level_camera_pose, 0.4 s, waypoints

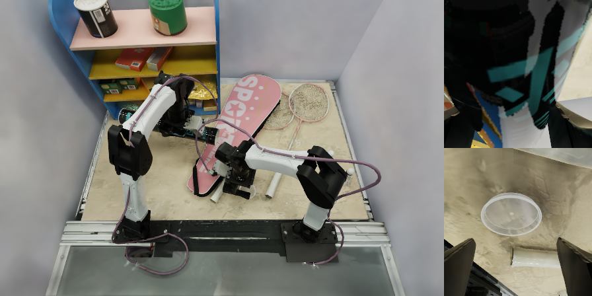R 100 908 335, 1 100 0, 27 0 96, 85. L -206 800 536, -9 100 0, -26 -2 -97, 66. Camera 954, 0 87 49, 100 0 0
R525727334501600500527500596085 L448700384491600500474498403066

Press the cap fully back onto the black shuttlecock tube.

R525730333500600499527501596086 L448700384491600500474498403025
